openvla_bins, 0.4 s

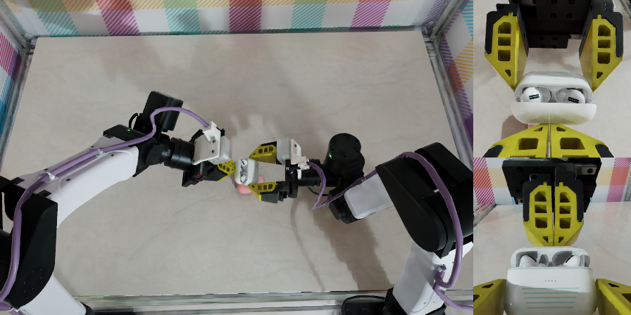R 36 30 765, -100 -1 9, 5 -90 43, 60. L -14 23 760, 86 26 45, -4 90 -44, 0. Camera 812, -1 -42 -91

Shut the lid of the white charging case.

128 128 128 128 128 128 52 128 128 128 127 128 128 0
